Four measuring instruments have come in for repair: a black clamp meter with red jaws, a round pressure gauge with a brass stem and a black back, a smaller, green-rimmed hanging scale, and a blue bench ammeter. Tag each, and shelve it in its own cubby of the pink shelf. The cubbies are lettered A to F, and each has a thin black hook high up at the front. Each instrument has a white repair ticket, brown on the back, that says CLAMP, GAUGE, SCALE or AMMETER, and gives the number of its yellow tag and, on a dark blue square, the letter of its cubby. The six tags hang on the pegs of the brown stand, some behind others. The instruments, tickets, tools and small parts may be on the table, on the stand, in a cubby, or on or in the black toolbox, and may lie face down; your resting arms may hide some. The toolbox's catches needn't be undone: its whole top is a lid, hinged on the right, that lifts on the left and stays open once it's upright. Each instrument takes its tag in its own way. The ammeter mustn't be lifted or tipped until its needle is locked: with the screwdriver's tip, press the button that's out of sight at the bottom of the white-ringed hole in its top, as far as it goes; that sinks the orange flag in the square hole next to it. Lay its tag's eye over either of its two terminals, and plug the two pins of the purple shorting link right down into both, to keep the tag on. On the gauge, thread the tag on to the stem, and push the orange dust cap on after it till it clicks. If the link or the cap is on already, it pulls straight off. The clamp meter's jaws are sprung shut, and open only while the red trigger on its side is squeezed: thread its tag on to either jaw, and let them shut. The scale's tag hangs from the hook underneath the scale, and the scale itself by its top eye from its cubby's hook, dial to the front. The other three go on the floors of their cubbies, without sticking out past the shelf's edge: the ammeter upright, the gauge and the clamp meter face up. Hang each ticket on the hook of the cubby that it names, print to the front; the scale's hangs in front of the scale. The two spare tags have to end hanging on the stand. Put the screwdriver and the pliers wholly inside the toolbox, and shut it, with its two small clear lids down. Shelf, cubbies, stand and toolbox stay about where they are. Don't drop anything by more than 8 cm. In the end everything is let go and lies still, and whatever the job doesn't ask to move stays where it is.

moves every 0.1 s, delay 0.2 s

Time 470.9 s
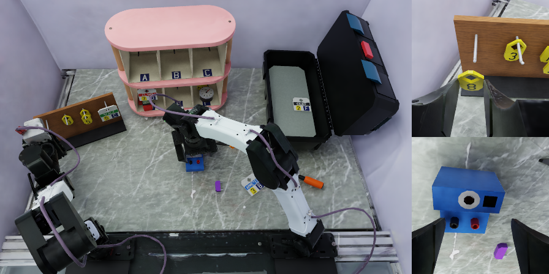C559 R498734369505596526596488527078 L379706372459518589591498542027

R506482480490475495500 L500502499
R509484477488472494500 L500502499
R512486475487467492500 L500502499
R513487475486463491500 L500502499
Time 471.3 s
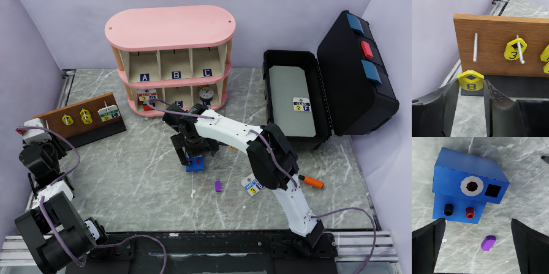C559 R500733366506598520588485544078 L379707372459519589591498542027

R513488475485460490500 L500502499
R512489475484458490500
R512491474483457489500
R513494474483457488500
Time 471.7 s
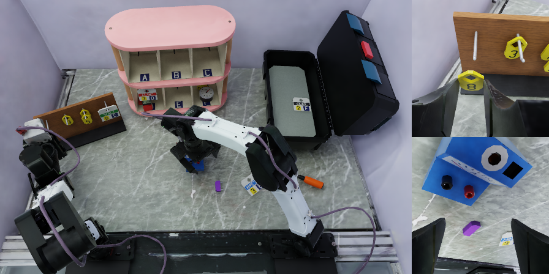C559 R504731360511599513568483572078 L379707372459520589591497542027

R513496474482457488500
R513498475482457488500
R512500475483459488474
R511501476484460489474
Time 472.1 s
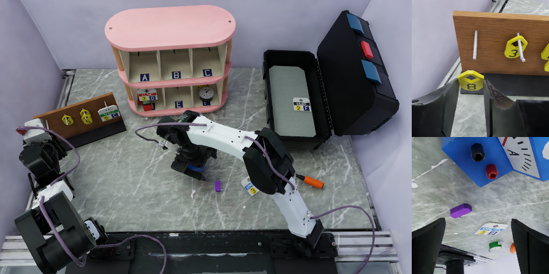C559 R506730354518598507530488595075 L379707372459520589591497542027

R514502473486469489481
R520503471487476489500
R519501478490486492500
R515496486492491495500
